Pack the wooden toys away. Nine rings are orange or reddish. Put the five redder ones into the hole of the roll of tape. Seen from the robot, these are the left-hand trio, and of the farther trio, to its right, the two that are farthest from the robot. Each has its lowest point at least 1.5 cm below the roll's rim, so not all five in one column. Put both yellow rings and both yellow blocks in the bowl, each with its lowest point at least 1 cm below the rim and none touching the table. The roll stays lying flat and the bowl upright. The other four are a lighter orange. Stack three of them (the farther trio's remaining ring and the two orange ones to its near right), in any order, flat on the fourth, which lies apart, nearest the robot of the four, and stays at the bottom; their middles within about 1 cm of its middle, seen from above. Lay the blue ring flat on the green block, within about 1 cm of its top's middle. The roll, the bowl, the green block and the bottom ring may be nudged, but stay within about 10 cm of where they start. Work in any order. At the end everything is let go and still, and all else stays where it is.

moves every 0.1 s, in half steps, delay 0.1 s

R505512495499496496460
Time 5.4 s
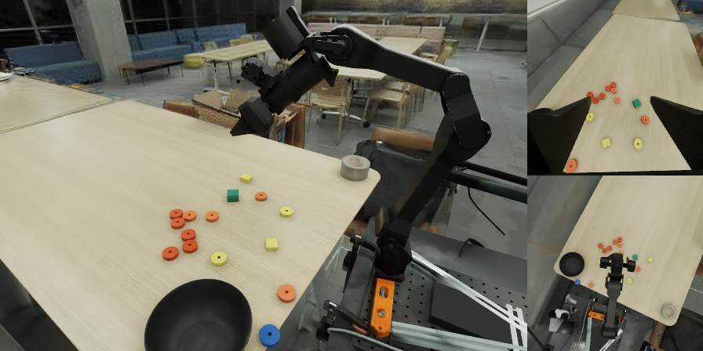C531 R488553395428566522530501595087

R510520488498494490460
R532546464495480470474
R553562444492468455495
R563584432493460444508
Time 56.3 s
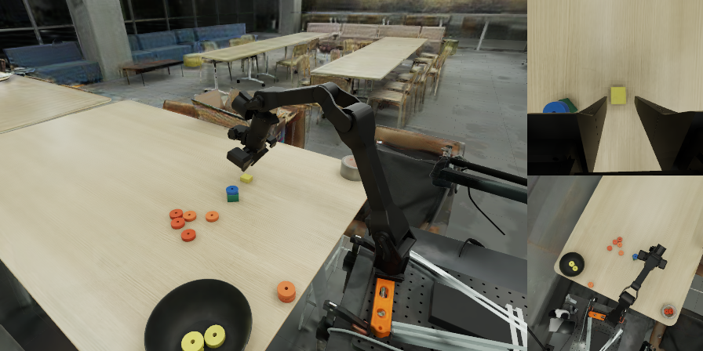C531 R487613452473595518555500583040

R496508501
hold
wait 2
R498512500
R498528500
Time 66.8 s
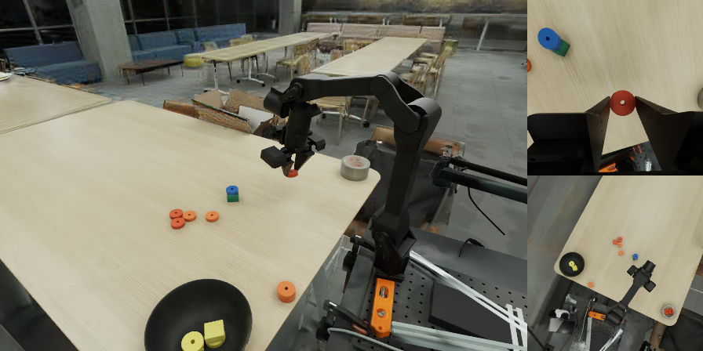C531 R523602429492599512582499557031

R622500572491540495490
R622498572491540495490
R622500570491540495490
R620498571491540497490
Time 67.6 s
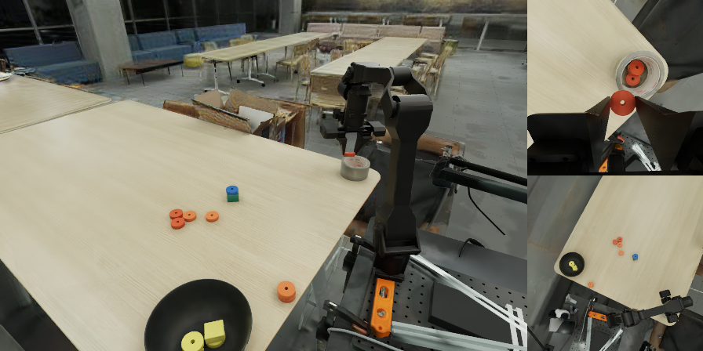C531 R573603459500600501600500502031

R537544524496510501490
R514548512
R503540504
R500528500
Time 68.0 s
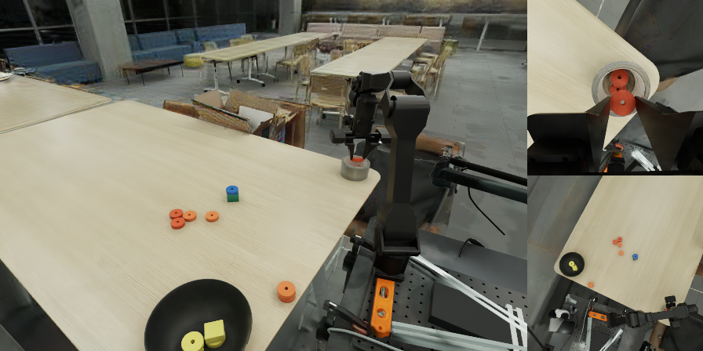C531 R578612462500600499600500498031

R500510500
hold
hold
hold
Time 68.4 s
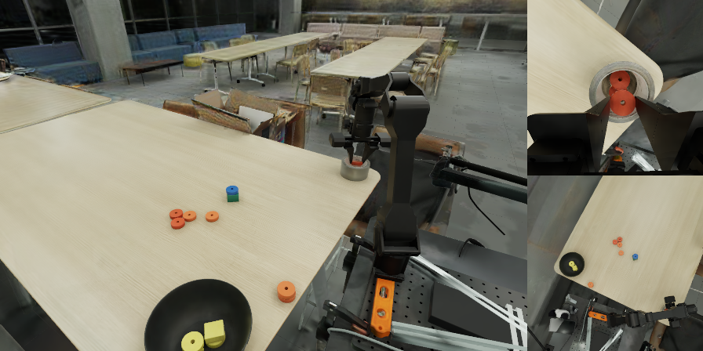C531 R578613462500600499600500498031

hold
R500500500500502500514
R500500500500502500510
R500484500500500500510
R500466498
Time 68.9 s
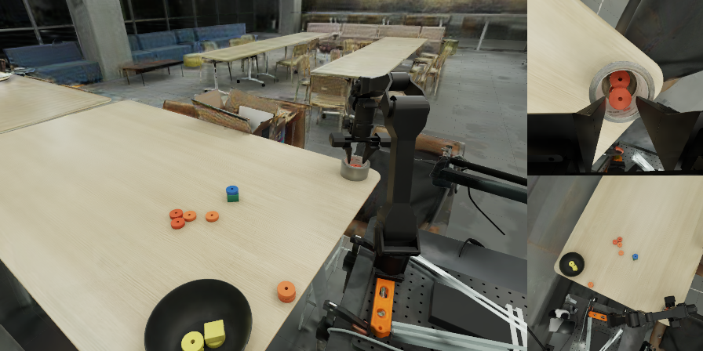C531 R578613462500600500600500498042

R482460491502494500500
R466462481504490499500
R431480465506478501500
R404494451508470501500
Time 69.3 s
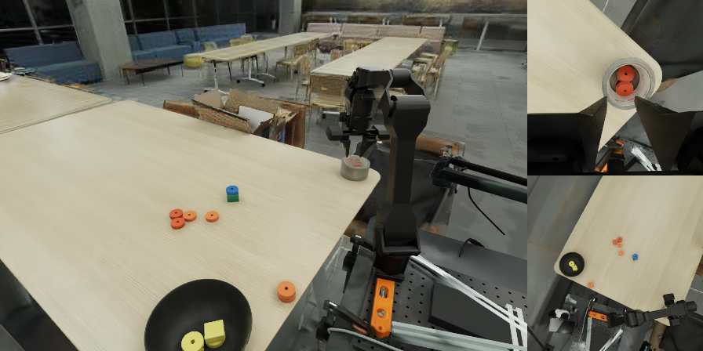C531 R573606459500600501600500503039

R385502443510462500500
R378502440511462502500
R378500438511460504500
R378500438511460504500
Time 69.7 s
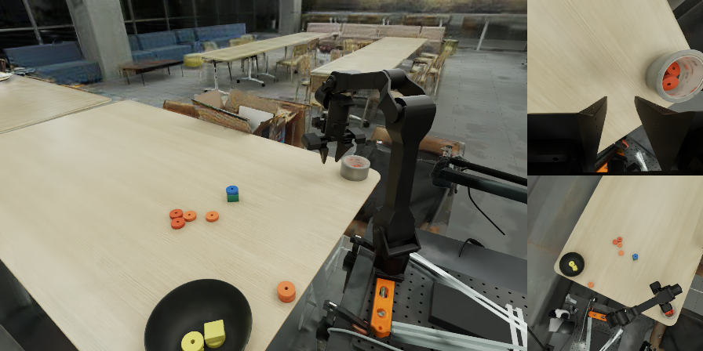C531 R550606448498600507596500530039

R378500438511460504500
R378500438509462505500
R378498438509462507500
R380498437509462507500
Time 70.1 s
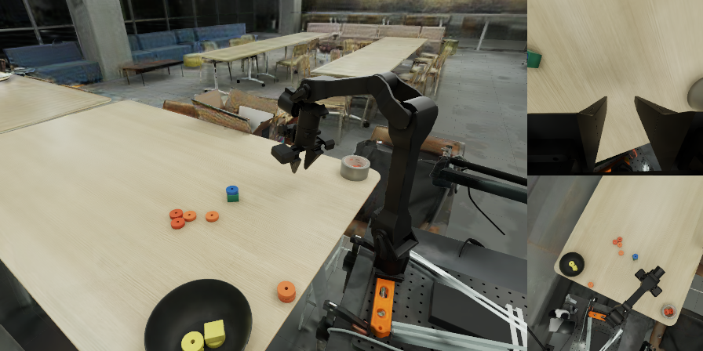C531 R521606433491599513581500558039

R378498438510462509500
R376498438508460509500
R376496438508460509500
R378496438508460509500
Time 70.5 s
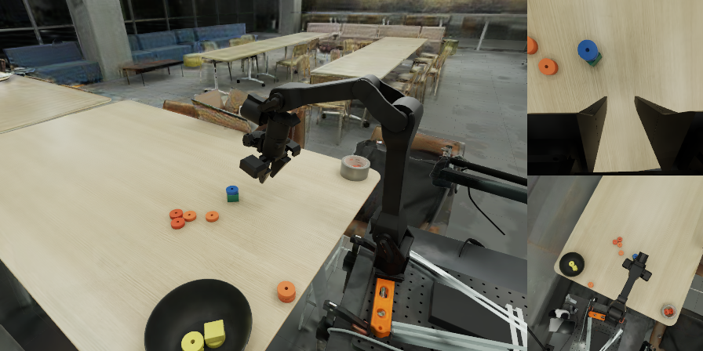C531 R500606422482597515565500576039

R378498438508460509500
R378498438506462509500
R391522446504466510500
R407542453503470508500
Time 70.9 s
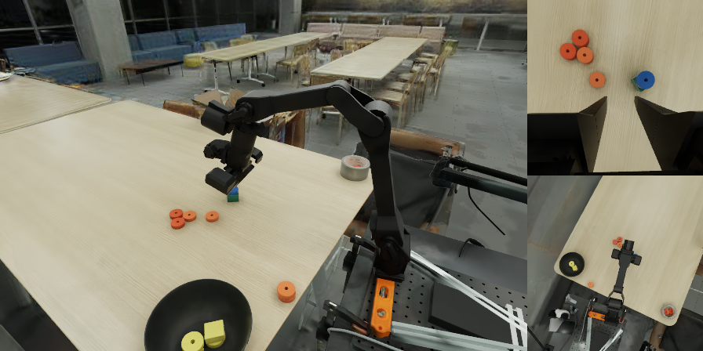C531 R475606410473595513542500591039

R440550472503482504500
R469542487503492504500
R491524495
R498508498
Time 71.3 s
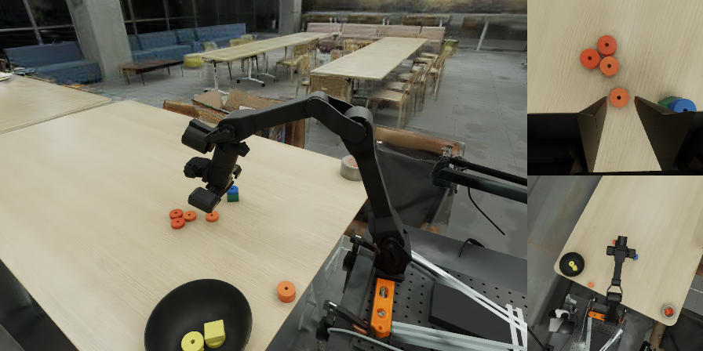C531 R465615404468594511531500595039

hold
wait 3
R500514500498500500509
R500528502498500498509
R500534500
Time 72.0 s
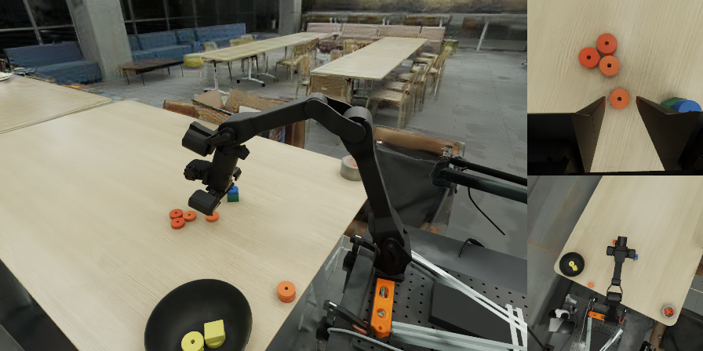C531 R465618405469594510531500595050

R500532498
R500522498
R500516500
R500506500
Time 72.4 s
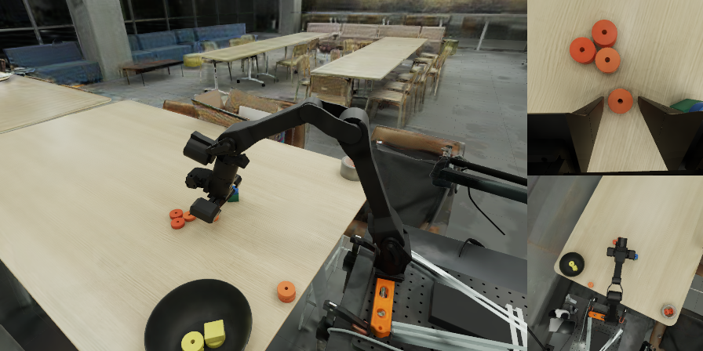C531 R465623405469594510531500595049

hold
hold
hold
hold
R500500498500500500460
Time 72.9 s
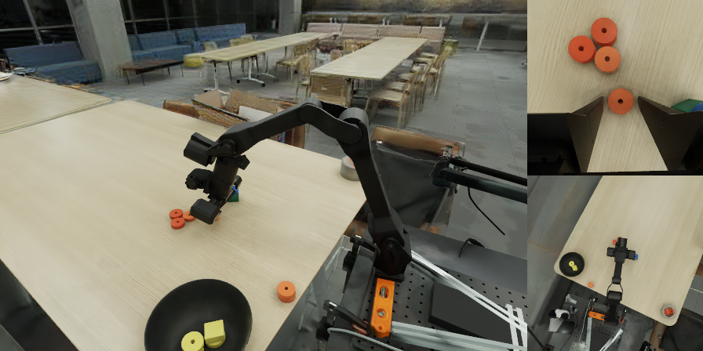C531 R465623405469595510531500595049

R500500500500500500460
R500500500500500500466
R500500500500500500470
R503478495500498500470
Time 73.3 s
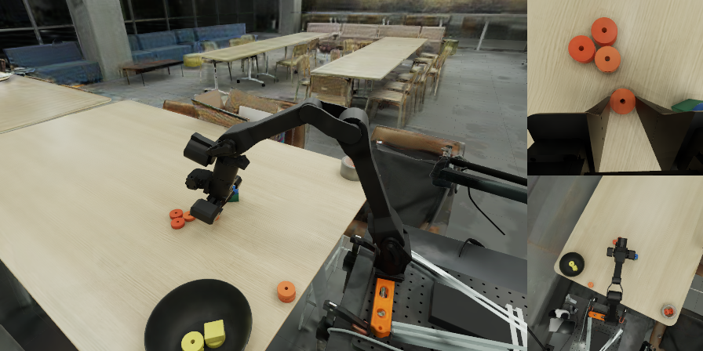C531 R465623404469595510531500595031

R509458490500498500470
R530446460500490502490
R551444432500484500490
R575470404500476498490
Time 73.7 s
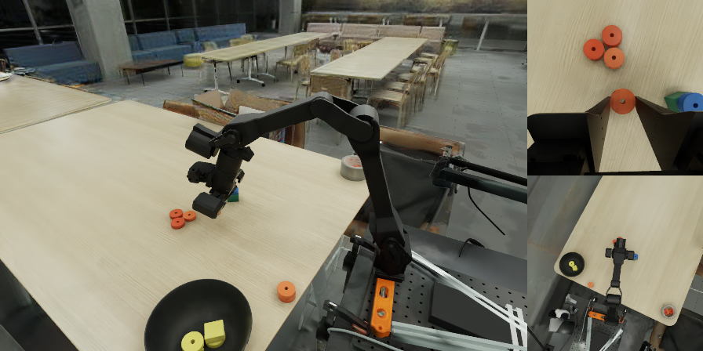C531 R470614397468594508525500597031

R587492390500474498490
R592506383500472498490
R590502383500472500490
R590502383500472500490
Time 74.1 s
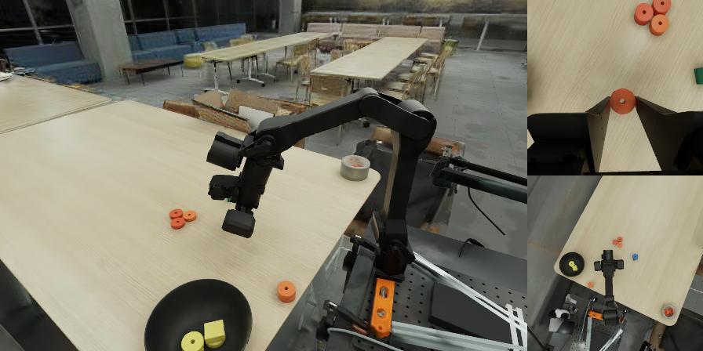C531 R486612377468595502508500600031

R590502383500472500490
R588502386500472500490
R587502390500474500490
R565516416500480500490
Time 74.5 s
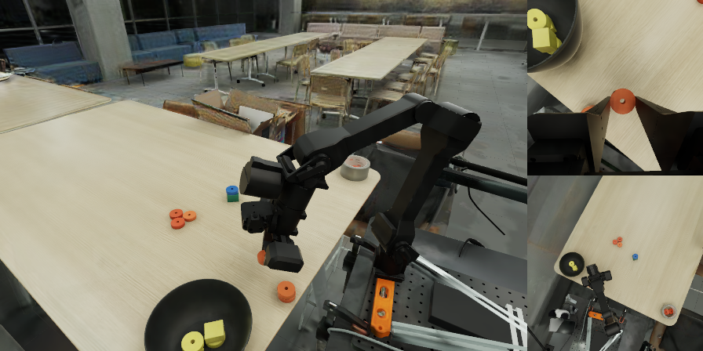C531 R504612353468595496488500599031

R547530441500486500490
R522530472500494500490
R507522491
R500510500
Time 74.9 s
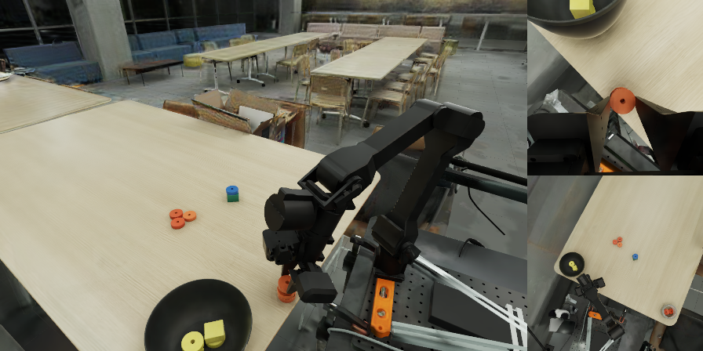C531 R512617343469595494480500598031

hold
hold
hold
R500500500500500500519
R500500500500500500519
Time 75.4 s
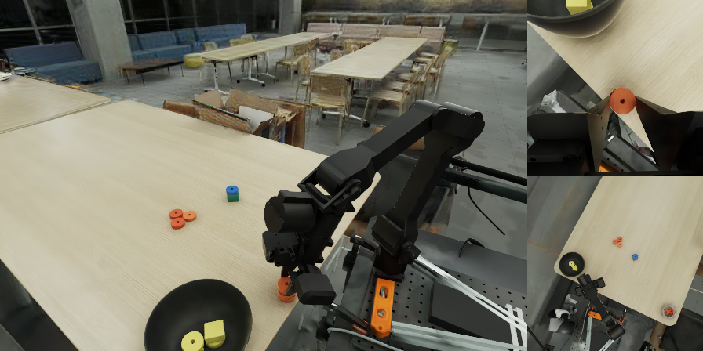C531 R512618343468595494480500598031

R500480502500500500518
R500462502
R488452510
R479454520498498500500
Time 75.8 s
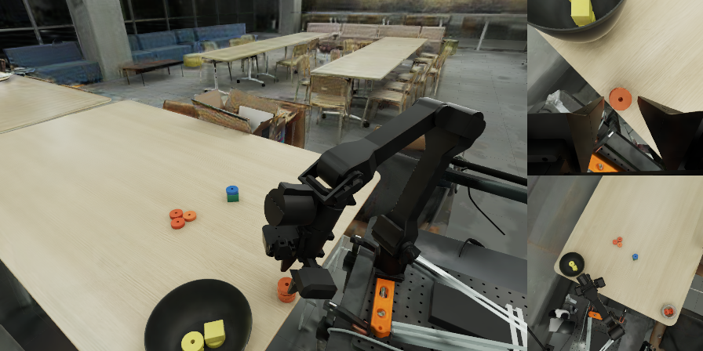C531 R511612344468595494481500598049

R448470550500496502500
R425488572500494502500
R406498593502492502500
R399496596500492502500
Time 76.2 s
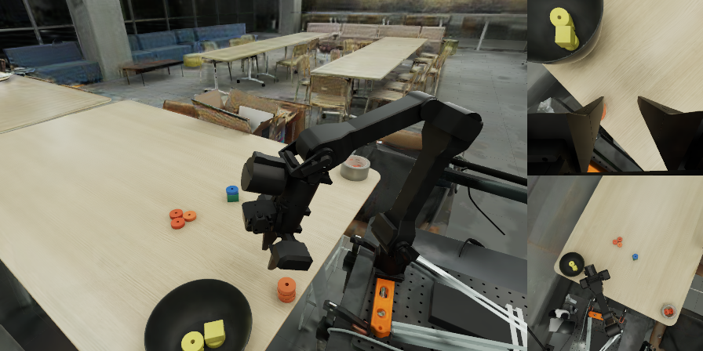C531 R498609357468595493477500597049

R395494599500492502500
R395494599500492502500
R395496599500492500500
R398496601502492500500
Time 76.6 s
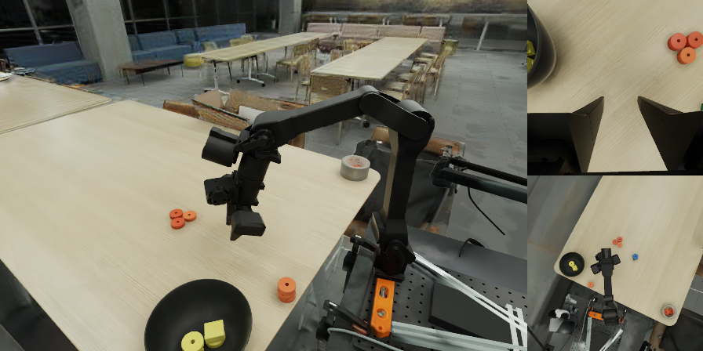C531 R479608375468594491473500596049

R397494599502492502500
R397494599500492502500
R408506589500494502500
R420520577500494502500
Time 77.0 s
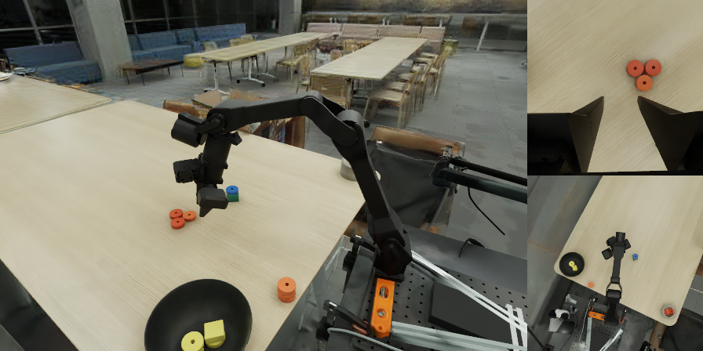C531 R459609395469594490468500595049

R447530548
R472536527
R490522510
R494508503
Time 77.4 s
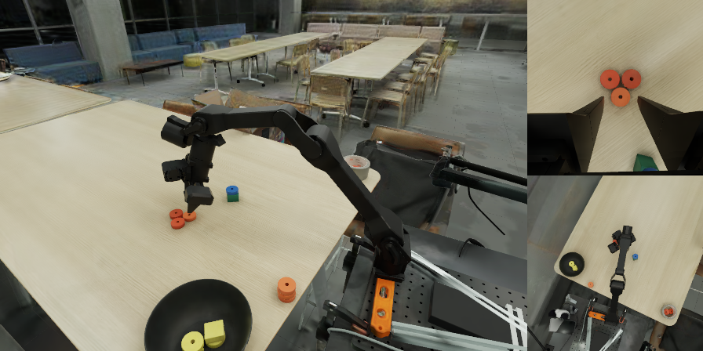C531 R450616404469594489466500594049

hold
hold
R498512500
R498524500
R498532500
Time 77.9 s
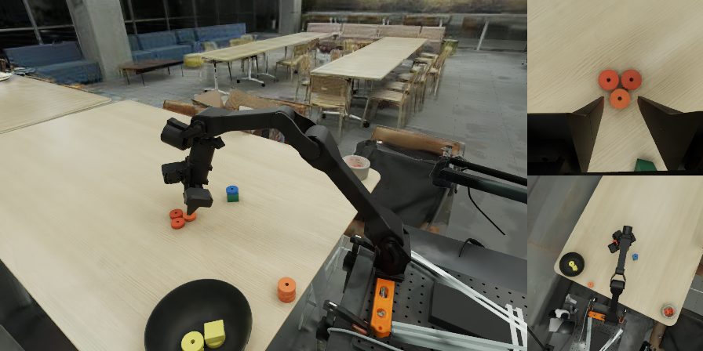C531 R449617404469594489466500594049

R498530500
R498520500
R500514500
R500506498
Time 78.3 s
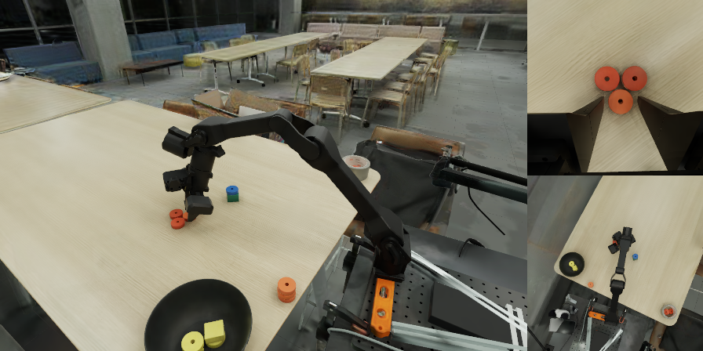C531 R449623404469594489466500594049

hold
hold
hold
R500500500500500500460
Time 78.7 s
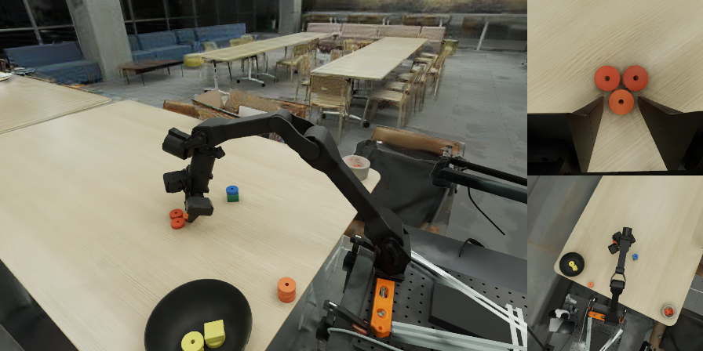C531 R449623404469594489466500594049

R500500502500500500460
R500500502500500500465
R500498500500500500469
R502480498500500500469
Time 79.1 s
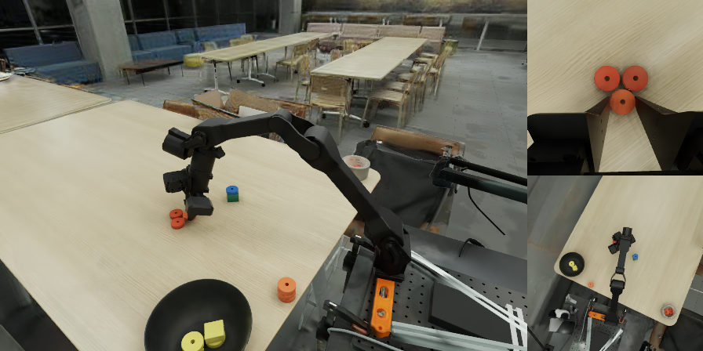C531 R449623404469594489466500594031

R504464497500500500469
R520446484
R533436470
R559454443
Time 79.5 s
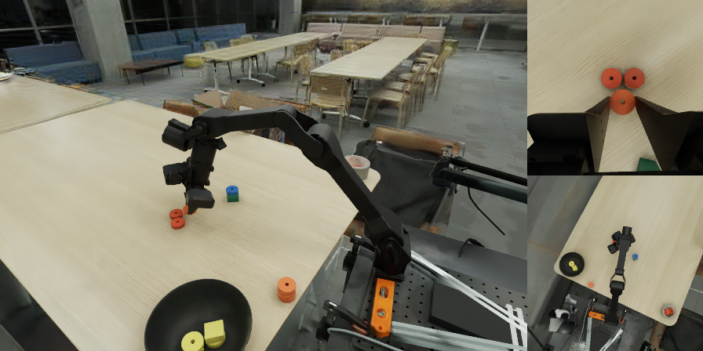C531 R452615402469594488466500594031

R580478423500498498490
R593498413
R594502411
R594506409
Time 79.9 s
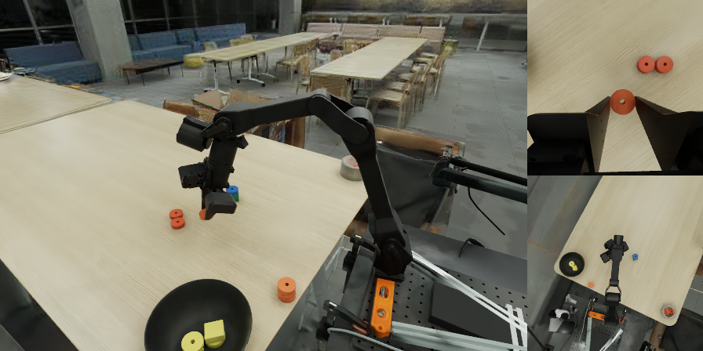C531 R470609384469594488465500594031

R596506409498498500490
R596506409
R596504409
R596504409
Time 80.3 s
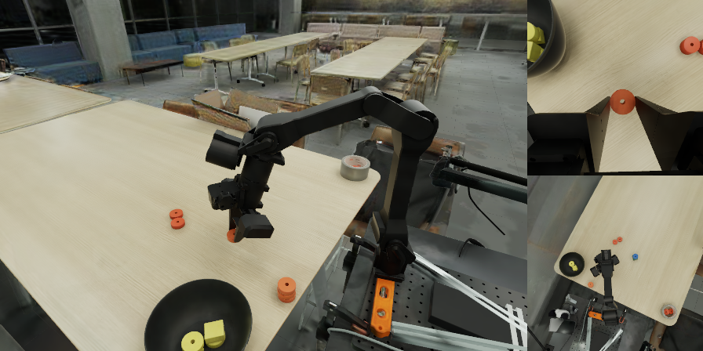C531 R487609368469594487463501593031

R596502409
R589504416500500498490
R584506421
R560518445
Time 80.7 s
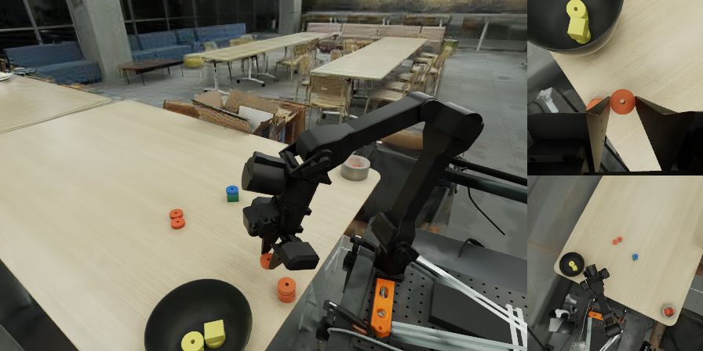C531 R505610349469594488463500593031

R538528463
R516526487
R505518495498500500490
R500510500
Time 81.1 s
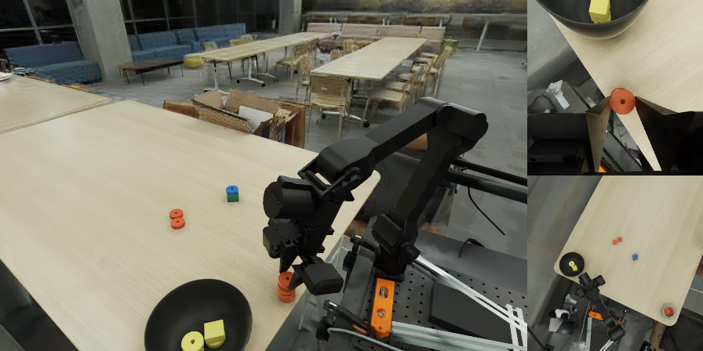C531 R512614343469594488463500593031

R500504500
hold
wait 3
R500500500500500500519
R500500500500500500519
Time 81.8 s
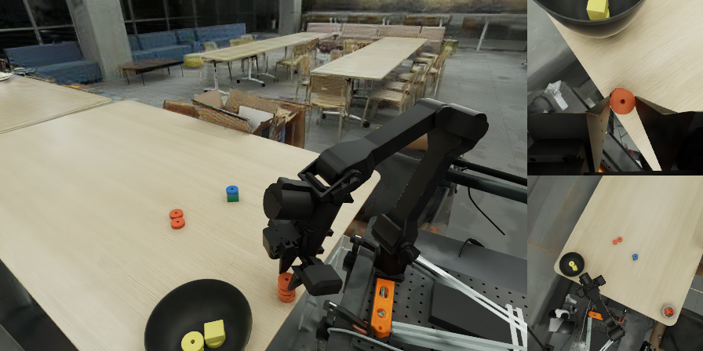C531 R512615343469594488464500593031

R500480500502500500518
R500464500
R490458510500504500500
R481462518500508500500
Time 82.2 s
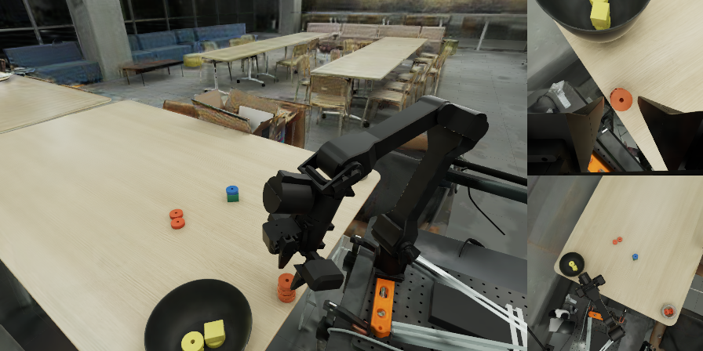C531 R511609344469594488464500593049

R446476542500520500500
R419492562500532500500
R398498582500540500500
R391496586498544500500
